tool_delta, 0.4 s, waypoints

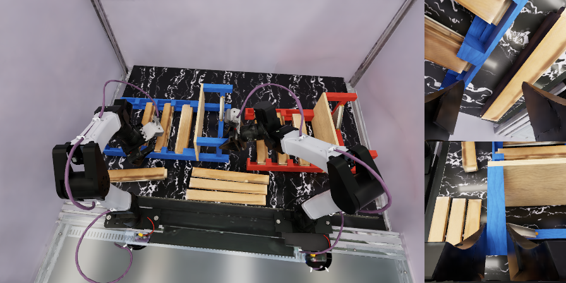R 28 754 438, -93 36 7, 8 1 100, 23. L -309 830 430, 20 98 4, 49 -6 -87, 80. Camera 899, -1 86 51, 100 1 0

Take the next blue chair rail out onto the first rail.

R500500500500500500477 L538426490516497453501
